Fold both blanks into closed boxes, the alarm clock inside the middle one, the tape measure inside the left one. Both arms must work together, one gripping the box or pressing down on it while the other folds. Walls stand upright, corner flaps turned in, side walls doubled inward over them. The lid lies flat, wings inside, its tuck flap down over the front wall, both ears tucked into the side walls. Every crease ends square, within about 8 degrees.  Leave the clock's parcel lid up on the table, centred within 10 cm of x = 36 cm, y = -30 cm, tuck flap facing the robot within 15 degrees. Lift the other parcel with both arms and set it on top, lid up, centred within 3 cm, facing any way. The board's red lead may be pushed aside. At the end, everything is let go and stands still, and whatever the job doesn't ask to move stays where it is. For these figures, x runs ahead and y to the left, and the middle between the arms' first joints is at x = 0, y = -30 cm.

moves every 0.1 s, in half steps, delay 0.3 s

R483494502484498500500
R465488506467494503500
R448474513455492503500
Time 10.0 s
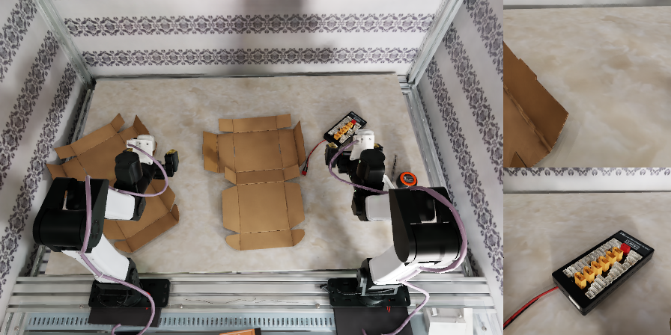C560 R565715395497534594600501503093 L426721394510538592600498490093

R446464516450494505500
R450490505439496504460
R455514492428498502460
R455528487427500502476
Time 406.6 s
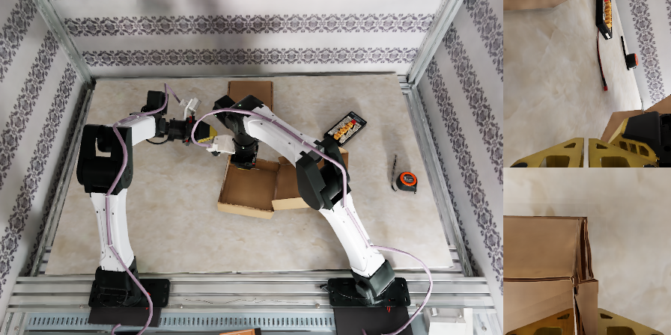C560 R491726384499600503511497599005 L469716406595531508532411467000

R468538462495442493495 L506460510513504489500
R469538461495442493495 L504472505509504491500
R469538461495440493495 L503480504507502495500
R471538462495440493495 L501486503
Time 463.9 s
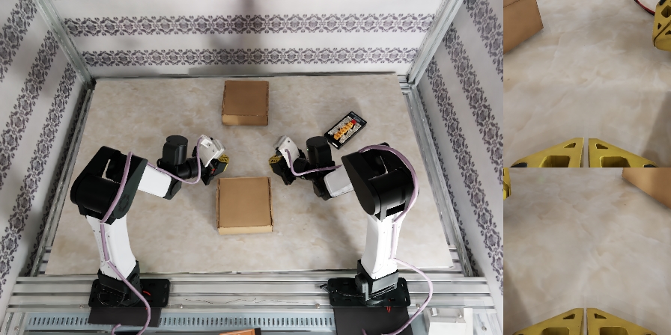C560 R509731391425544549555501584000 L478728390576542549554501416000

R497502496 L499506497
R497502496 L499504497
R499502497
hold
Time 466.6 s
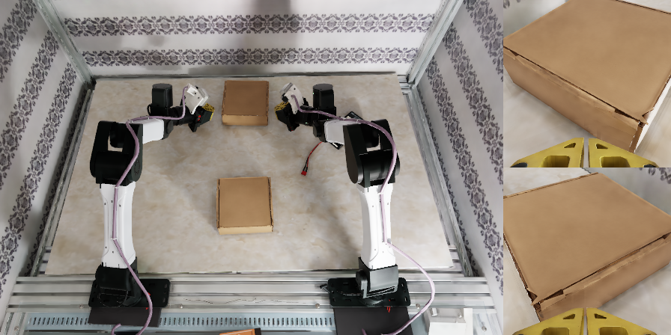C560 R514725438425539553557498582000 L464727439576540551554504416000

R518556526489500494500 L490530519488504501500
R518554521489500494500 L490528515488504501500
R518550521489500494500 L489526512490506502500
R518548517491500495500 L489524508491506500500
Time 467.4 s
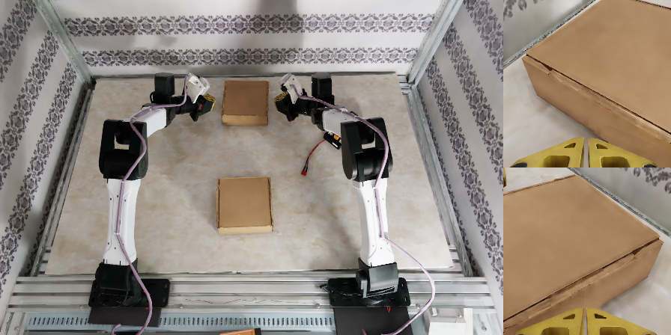C560 R514726446425540552557499582000 L464728447576541550554503416000

R510548494491500495500 L500522484493506501500
R510548494491500495500 L497522485493506501500
R510548494491500495500 L497522485493506501500
R510548494491500495500 L499520486493504501500
R510548494491500495500 L497518489493504501500
R510542494493500496500 L497514494494502499500
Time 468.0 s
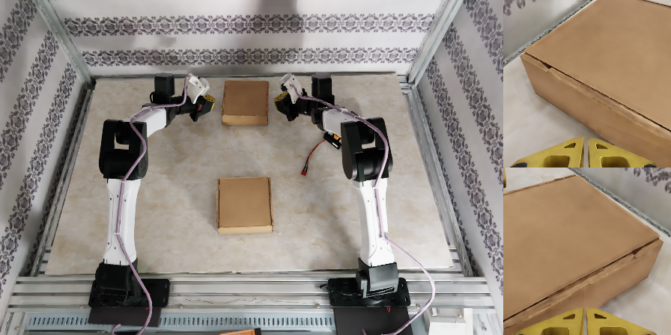C560 R514726445425540552556499583000 L464729447576542550553503416000

R509530496495500497500 L496510498
R507512499 L496506503
R505500503 L496506503
R504498502 L496504503
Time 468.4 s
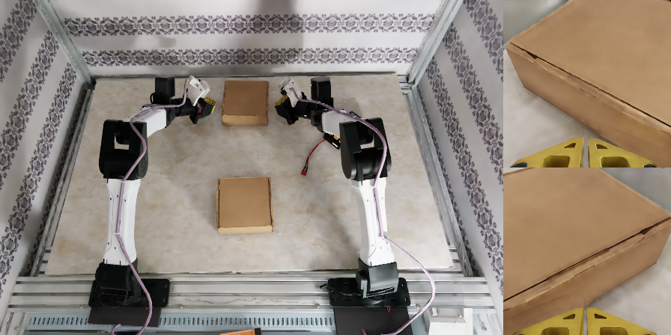C560 R514731444425543550556500583000 L465730445577543547551500414000

hold
hold
L501498503
L501498503
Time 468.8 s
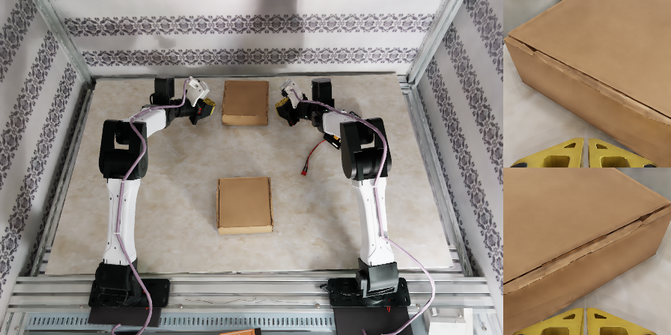C560 R515732444426544550556501583000 L464731445577543546552499414000

L501496503
L501496503
L501496503
L501494503
L501494503
L501494503
L501496503
L501496503
L501494503
L501496503
R481510492 L520506497502502501500
R465524486497500501500 L540518492500504500500
R466522487 L538518493
R461514493 L542520493
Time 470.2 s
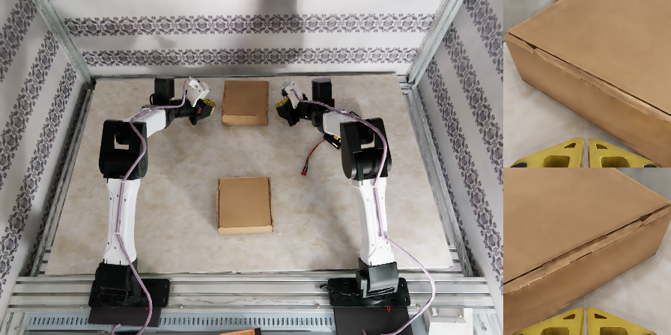C560 R515732444425544550556501583000 L464731444577543546552499414000

R454506498 L544518494
R451498503503506499500 L544510499
R452496509503506499500 L542506502
R462492511503506499500 L533506502
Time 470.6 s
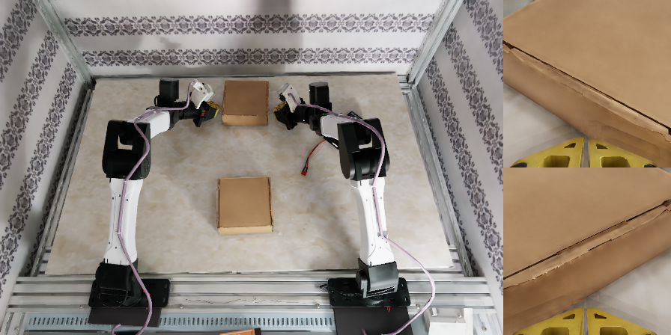C560 R512735442425545548555502584000 L468733443579543544550498413000

R455492508 L542506498
R449488507 L548504496
R445486505 L553502494
R440484502 L558502493504506500500
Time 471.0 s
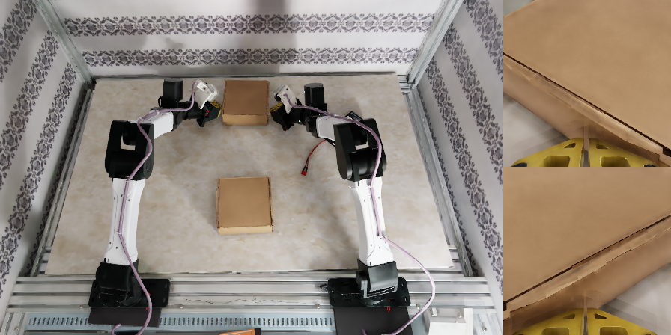C560 R510736443427546550557501582000 L470734444577544546552499414000

R439484499504496505500 L558502488503506499500
R441482496504496505500 L557500487503508499500
R442482494504494505500 L554500484503510499500
R442482494504494505500 L554500484503510499500
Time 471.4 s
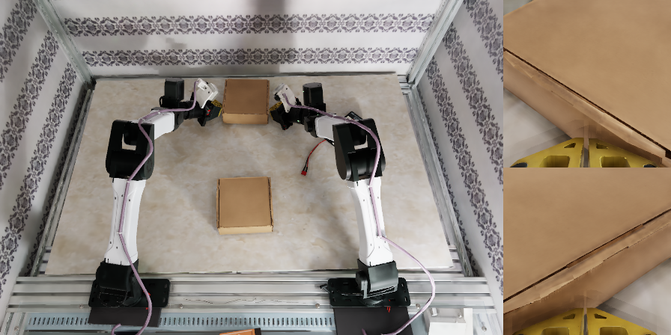C560 R510736444428546552559501581000 L470734445576544548554499416000

R444482495504492505500 L552500483504510497500
R446482494504494505500 L549500485502510496500
R453482495504494505500 L547500484502510496500
R454482493504492505500 L548500483502512496500
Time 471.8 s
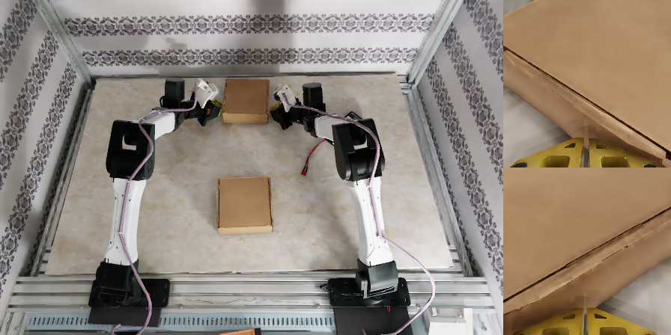C560 R510737445429547553560501580000 L470734446575545549555500417000

R455482492504492505500 L548500483502512496500
R454482493504492505500 L548500483502512496500
R454482493504492505500 L548500483502512496500
R455482492504492505500 L548500483502512496500
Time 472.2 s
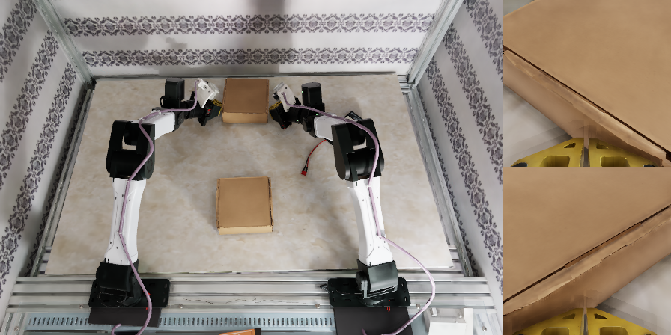C560 R510737445430547554561501579000 L470734446574545550556500417000

R455482492504492505500 L548500483502512496500
R455482492505490503500 L548500483501512498500
R455482492505490503500 L546500482499512497500
R457478479504490505500 L547498468499512497500
R458474464504488505500 L547496455499512497500
R458474455504488505500 L548496444499510497500
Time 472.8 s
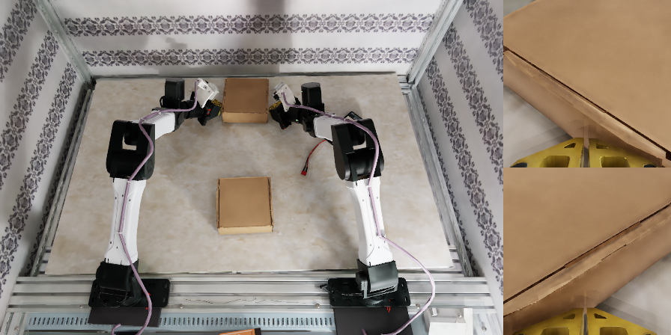C560 R510737445430547554562501579000 L470734447574544550556501417000

R459472446503488504500 L548494435497510496500
R459460444503488504500 L552474437500512496500
R461456445502488505500 L554464441502512496500
R463454446502488505500 L553464442502512496500
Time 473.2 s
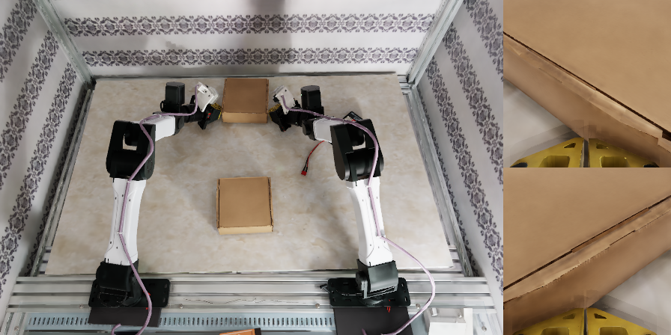C560 R510738444430546555562500579000 L469738444574545551557501418000

R463454451503488506500 L554462445502512496500
R463452455503488506500 L553462451502512496500
R461452459504488505500 L552462453502512496500
R461452459504488505500 L552462453504512497500
